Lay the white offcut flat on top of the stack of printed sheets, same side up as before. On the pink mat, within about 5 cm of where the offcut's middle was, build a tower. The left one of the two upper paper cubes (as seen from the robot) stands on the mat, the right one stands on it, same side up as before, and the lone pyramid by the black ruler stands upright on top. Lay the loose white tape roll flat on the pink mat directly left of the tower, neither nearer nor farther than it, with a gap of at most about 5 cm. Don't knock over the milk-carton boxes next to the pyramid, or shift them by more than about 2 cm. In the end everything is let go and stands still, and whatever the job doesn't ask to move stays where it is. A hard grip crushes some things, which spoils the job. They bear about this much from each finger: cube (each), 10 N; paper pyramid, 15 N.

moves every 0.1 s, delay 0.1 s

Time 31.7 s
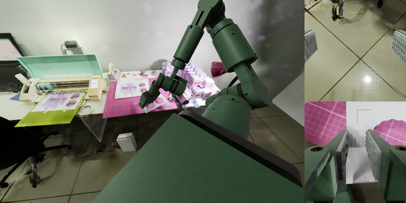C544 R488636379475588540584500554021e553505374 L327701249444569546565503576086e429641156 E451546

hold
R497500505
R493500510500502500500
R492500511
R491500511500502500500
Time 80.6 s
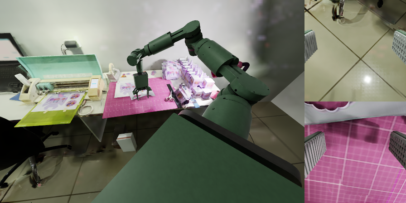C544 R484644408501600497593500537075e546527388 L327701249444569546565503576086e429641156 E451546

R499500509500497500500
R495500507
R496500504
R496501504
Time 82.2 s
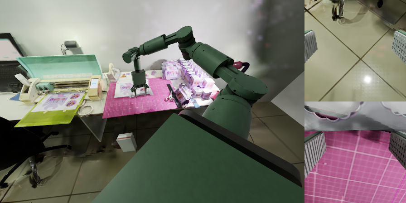C544 R478645416501600497592500539075e539531387 L327701249444569546565503576086e429641156 E451546

R498500501
R499500501
R499500502
R498500502
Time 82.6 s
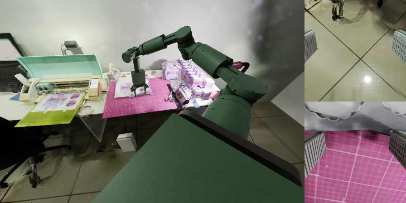C544 R478645417501600497592500539075e538531387 L327701249444569546565503576086e429641156 E451546

R498500501
R498500501
R498500502
R499500502
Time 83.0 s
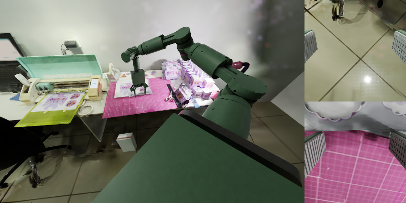C544 R477644417501600497592500539075e537532386 L327701249444569546565503576086e429641156 E451546

R499500501
R498500501
hold
hold
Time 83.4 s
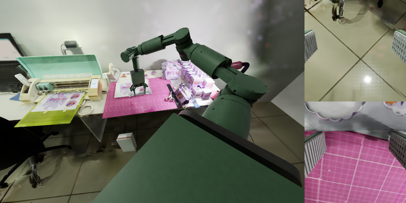C544 R476644418501600497592500539075e536532386 L327701249444569546565503576086e429641156 E451546

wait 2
R497500503
R494500506
R493501507501499500500
R493501507
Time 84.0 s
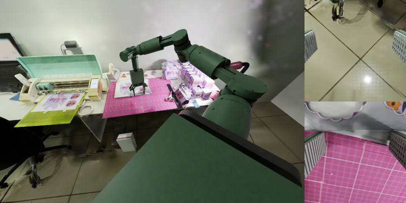C544 R474645420501600498592500539075e534534386 L327701249444569546565503576086e429641156 E451546

R493500507
R493500507
R493500507
R493500507500499501500e485504492
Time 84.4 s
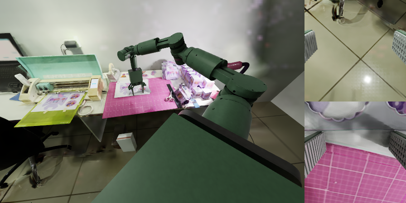C544 R471644423501600498592500540075e529537384 L327701249444569546565503576086e429641156 E451546

R493501507e485504491
R493500509
R492500507
R492500506501499500500
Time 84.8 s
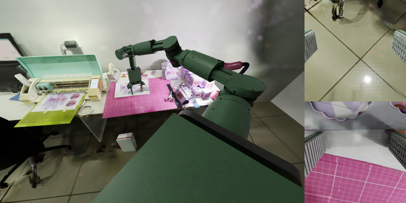C544 R468644427501600498591500541075e524538382 L327701249444569546565503576086e429641156 E451546

R496495502502499500500
R500489498503500501500
R501486497503501502500
R501491499
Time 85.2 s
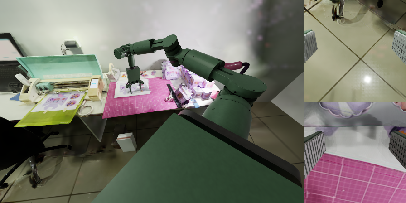C544 R467641426499600502591500541075e526535381 L327701249444569546565503576086e429641156 E451546

R499491500505500502507
R498488499508500503507
R500486499508500503506
R499487499509500504507
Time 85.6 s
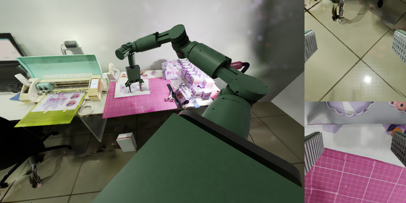C544 R467637426495599511591500541079e532526381 L327701249444569546565503576086e429641156 E451546

R499486499509500504506
R499487498508500503505
R500492500504500502500
R501497500
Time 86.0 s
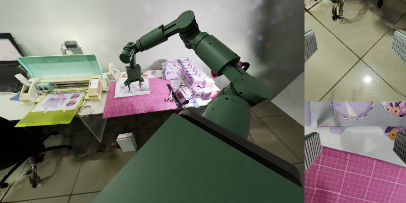C544 R466633425491597521591500541083e537518379 L327701249444569546565503576086e429641156 E451546

hold
hold
hold
R497500501502500500500e498500499
R490500503505498500500e493501497
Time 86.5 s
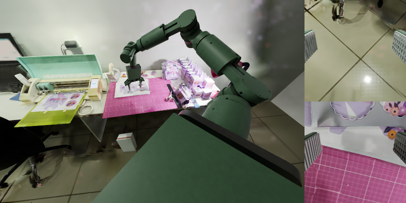C544 R466632425490597523591500541083e536518378 L327701249444569546565503576086e429641156 E451546

R480498503508497500500e486502494
R468497502511495501500e481504491
R456496498513493502500e476505489
R446494490514491504500e473506486
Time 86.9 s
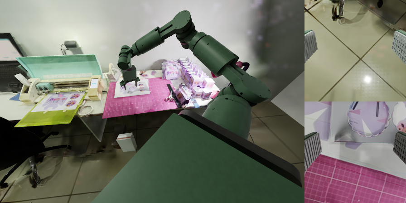C544 R455631427487593535589495546083e531518375 L327701249444569546565503576086e429641156 E451546

R437493480513489506500e473507484
R431493468512487507500e472508482
R428494456511485509500e473508481
R430495445508484509500e475508480
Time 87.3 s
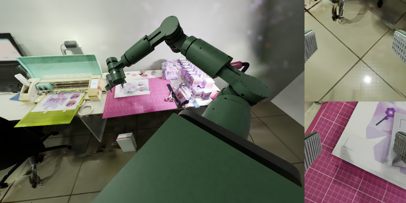C544 R423627414467581549579494562083e518522367 L327701249444569546565503576086e429641156 E451546

R437496439506484509500e477508481
R445498437504485508500e481508483
R457500442502487506500e484507485
R470501453500491505500e489505488
